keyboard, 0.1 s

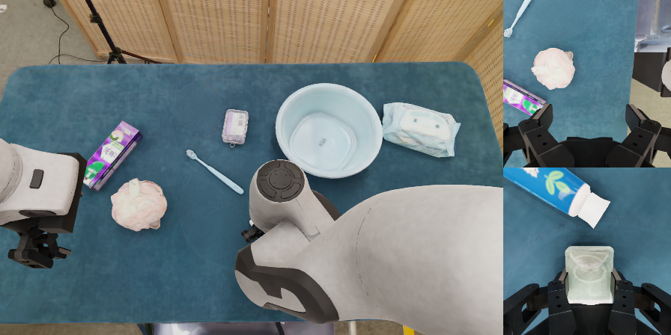R 38 779 158, -1 100 0, -80 -1 -60, 44. L -283 513 112, -1 100 -3, 0 -3 -100, 85. Camera 807, 0 93 37, 100 0 0

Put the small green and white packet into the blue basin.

R> r22 x40
